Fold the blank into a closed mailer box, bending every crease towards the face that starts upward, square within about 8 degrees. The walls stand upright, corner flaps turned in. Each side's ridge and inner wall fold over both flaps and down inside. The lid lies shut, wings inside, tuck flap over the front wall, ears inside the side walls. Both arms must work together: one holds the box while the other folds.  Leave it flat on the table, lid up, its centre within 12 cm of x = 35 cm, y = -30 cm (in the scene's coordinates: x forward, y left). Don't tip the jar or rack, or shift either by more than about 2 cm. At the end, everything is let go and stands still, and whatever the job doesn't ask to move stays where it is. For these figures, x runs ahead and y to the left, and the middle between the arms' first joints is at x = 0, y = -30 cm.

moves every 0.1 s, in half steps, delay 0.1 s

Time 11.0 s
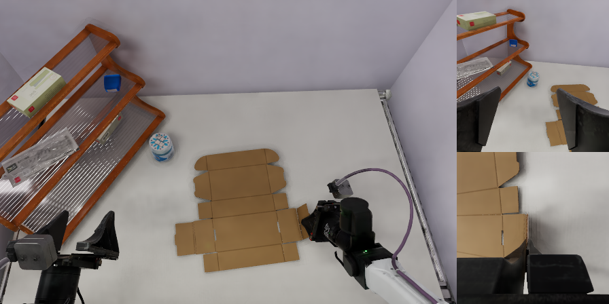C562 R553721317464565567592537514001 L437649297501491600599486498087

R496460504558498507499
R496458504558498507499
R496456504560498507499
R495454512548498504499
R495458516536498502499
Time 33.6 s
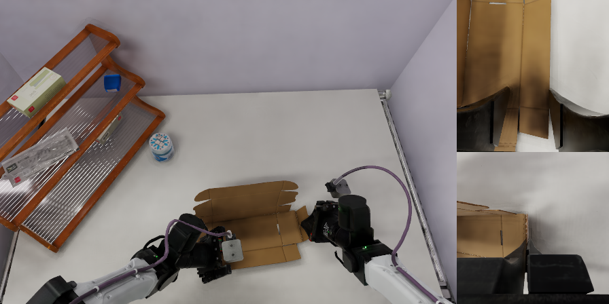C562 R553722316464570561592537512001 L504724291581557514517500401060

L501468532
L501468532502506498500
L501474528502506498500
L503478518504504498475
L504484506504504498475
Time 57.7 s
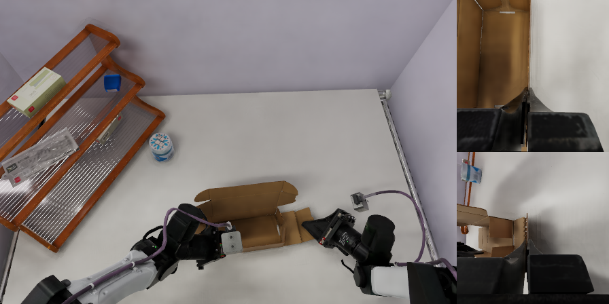C562 R555723316443542570565575508001 L504721294582556513515500401002

R500492506 L502496500
R500492506 L502496502
R500492506
R500492506 L502498502
R500494506
R500494504
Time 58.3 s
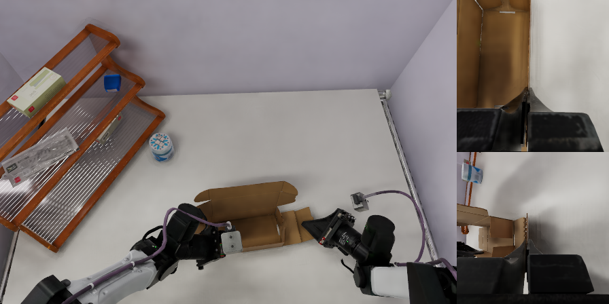C562 R554723316443541571565575509001 L503721294582556513515500401002

R502496504
R502496504
R502498502
R502498502
R500498502
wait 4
R498488500503500488499
R494480500503500476499
R492472500504500464499
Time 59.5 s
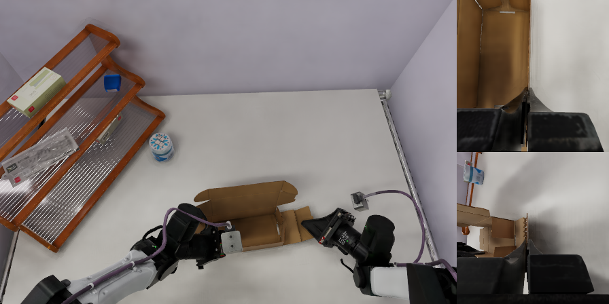C562 R554722317443541571565575509001 L503721295582556513516501401002

R492474498504498458499
R494484498500498454499
R496492498498500452499
R496492496496502450499
R496490496498502448499
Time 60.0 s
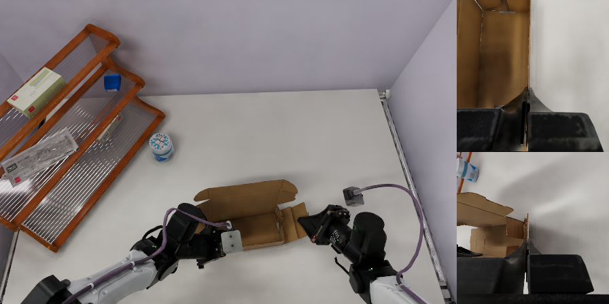C562 R549714316452547574579559514001 L504721295582556514516501401002

R496490496498502446499
R496492496498502446499
R496490496500502446499
R496488496500502446499
R496490496502502450499
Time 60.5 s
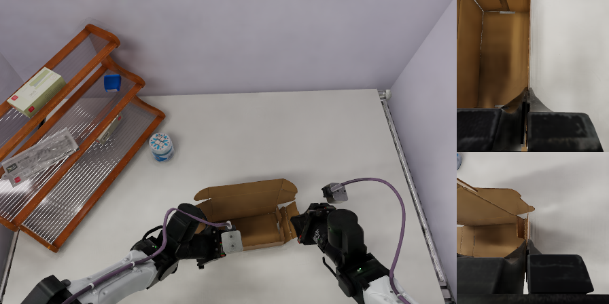C562 R543710315465556575592537515001 L504721295582556514516501401002

R498490496502502452499
R498494498502502456499
R498496500500502458499
R506500502498502466499
R506500502497502468499
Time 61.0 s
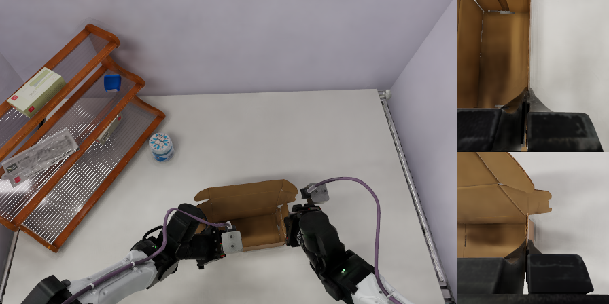C562 R538708314477559577597517516001 L504721295582556513516501401002

R504498502499502472499
R502500502499502472499
R500500502499502474499
R500500502499502474499
R502500502499502476499
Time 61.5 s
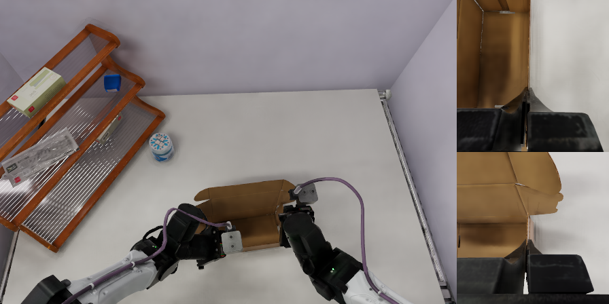C562 R536708314483560578598507516001 L504721295582556513516500401002

R506498502499502480499
R510496502497502484499
R512496505497500486499
R510496504497500486499
R510498504499500488499
